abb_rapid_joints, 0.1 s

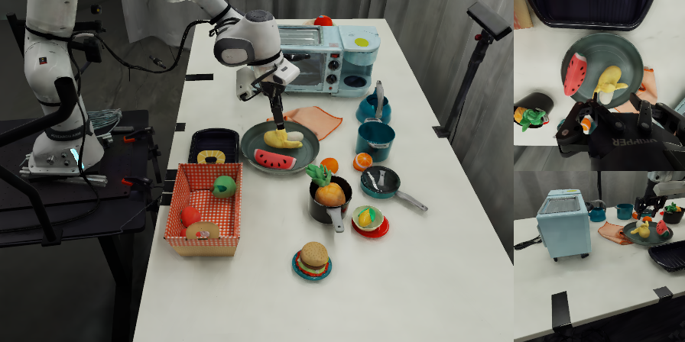R joints 12 21 -17 -121 13 152 -7, 626 -63 112, 19 -1 -98, 13 99 1, 75. Camera 372 -1124 924, 12 72 -69, 99 -17 0
MoveAbsJ [11.7,20.6,-17.4,-120.7,13.3,151.9,-7.4], vmax, fine, tool0;
g_MoveTo 75.3;

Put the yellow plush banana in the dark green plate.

MoveAbsJ [14.4,14.2,-20.1,-123.5,7.5,147.4,-1.6], vmax, fine, tool0;
g_MoveTo 76.2;
